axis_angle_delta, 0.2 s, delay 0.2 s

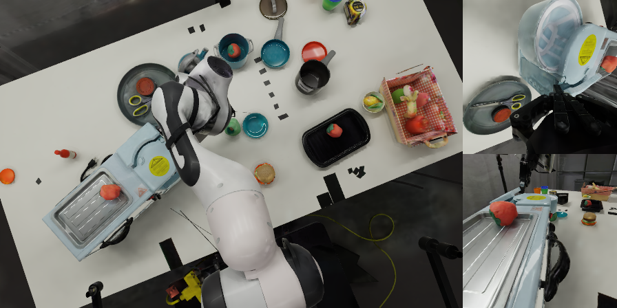R 685 83 216, -7 63 -77, -39 69 61, 1. Camera 462 -56 1141, 8 -3 -100, -39 -92 0

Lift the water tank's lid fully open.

position: 1.9 1.9 1.9; rotation: -0.37 0.93 0.00 1.4; gripper: 0.0
